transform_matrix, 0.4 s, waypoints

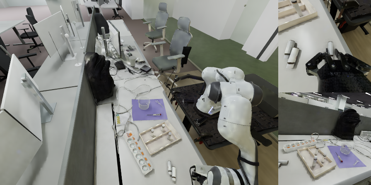R 328 423 19, -23 -57 -79, -93 37 0, 35. Camera 746 550 931, -18 -71 -68, -97 25 -1
matrix: -0.292 -0.928 -0.232 0.328 -0.730 0.373 -0.572 0.423 0.617 0.002 -0.787 0.019; gripper: 0.035

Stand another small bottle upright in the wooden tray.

matrix: -0.299 -0.925 -0.234 0.330 -0.732 0.380 -0.566 0.424 0.612 0.002 -0.791 0.015; gripper: 0.031
